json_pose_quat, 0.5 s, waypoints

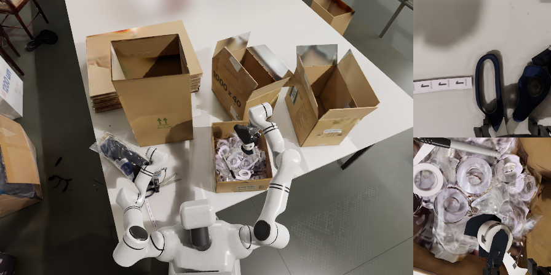R 515 -283 220, 27 -8 -96, 85 48 20, 44. L 355 238 16, -4 17 -99, 97 26 1, 62. Camera -148 -7 1297, 52 -4 -85, -7 -100 0
{"right": {"position": [0.515, -0.283, 0.220], "rotation": [0.139, 0.508, 0.849, 0.038], "gripper": 0.044}, "left": {"position": [0.355, 0.238, 0.016], "rotation": [0.066, -0.607, -0.790, -0.055], "gripper": 0.062}}

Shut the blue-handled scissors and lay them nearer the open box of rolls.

{"right": {"position": [0.515, -0.282, 0.220], "gripper": 0.045}, "left": {"position": [0.355, 0.239, 0.016], "rotation": [0.068, -0.606, -0.790, -0.055], "gripper": 0.015}}
